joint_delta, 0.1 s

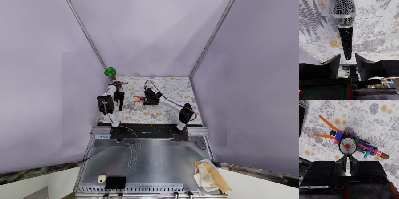R joints 51 98 83 -39 15 21, 292 6 160, 57 28 -77, 43 -90 -2, 10. L joints 6 108 82 -63 0 5, 316 342 68, 2 -1 -100, 1 -100 1, 53. Camera -175 -4 972, 50 0 -87, 1 -100 0

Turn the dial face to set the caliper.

R523529540440577614490 L500500500500500500501
